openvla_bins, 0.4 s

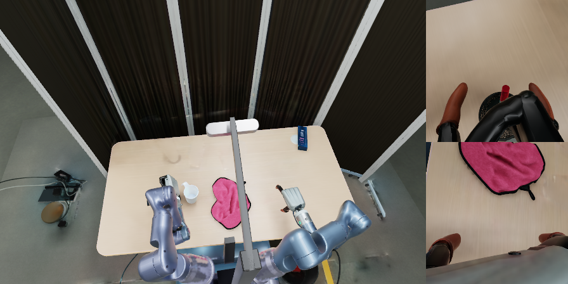R 331 279 1274, -43 29 85, -16 -96 24, 95, tips -9 76 138, -12 158 142, -21 86 87, -36 86 75, -51 88 65. L -267 224 1303, -57 30 77, 24 -83 50, 77, tips 31 77 129, 47 142 138, 39 78 83, 51 81 67, 66 79 55. Camera 1397, -3 -57 -82

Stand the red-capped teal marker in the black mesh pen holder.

128 128 128 128 128 128 255 128 128 128 128 128 128 128 128 128 128 128 128 128 128 128 118 128 110 132 145 118 242 129 122 131 127 135 127 128 128 128 128 128 128 128 128 128
